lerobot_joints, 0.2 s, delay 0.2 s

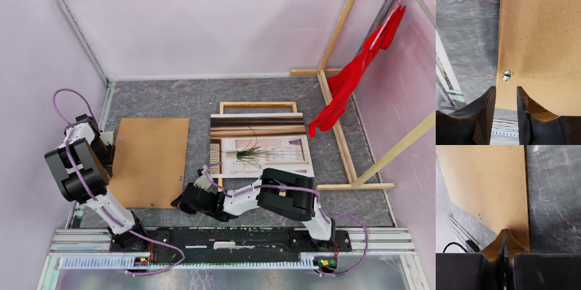R joints 76 119 59 24 17 88, 135 197 15, 45 68 -58, -13 -59 -80, 0. L joints 27 104 68 -54 -5 23, 242 462 37, -3 7 -100, 8 -99 -7, 25. Camera -163 10 952, 50 3 -87, 0 -100 -3
{"right_j1.pos": 75.9, "right_j2.pos": 119.4, "right_j3.pos": 59.1, "right_j4.pos": 23.5, "right_j5.pos": 16.7, "right_j6.pos": 88.5, "right_grip.pos": 0, "left_j1.pos": 27.2, "left_j2.pos": 103.9, "left_j3.pos": 68.2, "left_j4.pos": -54.2, "left_j5.pos": -5.0, "left_j6.pos": 22.8, "left_grip.pos": 29}

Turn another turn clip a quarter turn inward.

{"right_j1.pos": 75.9, "right_j2.pos": 119.7, "right_j3.pos": 59.1, "right_j4.pos": 22.0, "right_j5.pos": 17.0, "right_j6.pos": 88.1, "right_grip.pos": 0, "left_j1.pos": 27.7, "left_j2.pos": 103.3, "left_j3.pos": 66.0, "left_j4.pos": -51.3, "left_j5.pos": -3.7, "left_j6.pos": 26.3, "left_grip.pos": 30}
